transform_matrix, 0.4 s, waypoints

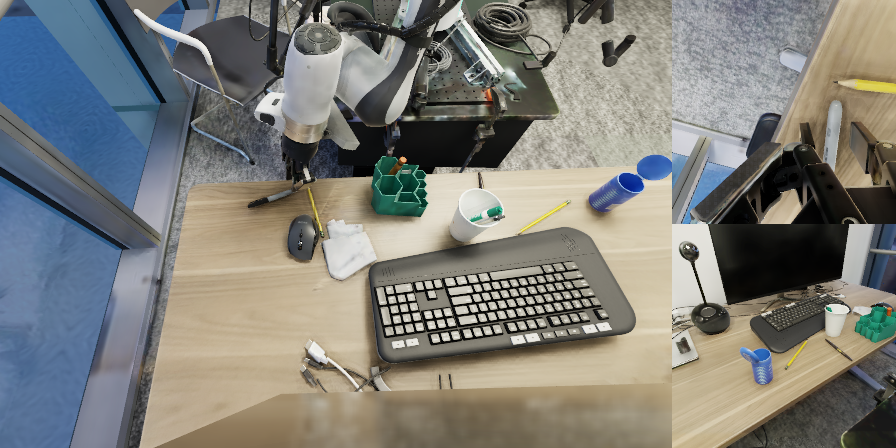R 543 -366 32, 8 -21 -97, 90 43 -2, 34. Camera 958 -261 651, -44 0 -90, -2 100 1
matrix: -0.426 0.901 0.079 0.543 0.876 0.433 -0.213 -0.366 -0.226 -0.021 -0.974 0.032; gripper: 0.034

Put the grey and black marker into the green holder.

matrix: -0.414 0.904 0.103 0.553 0.874 0.427 -0.231 -0.375 -0.253 -0.006 -0.968 0.013
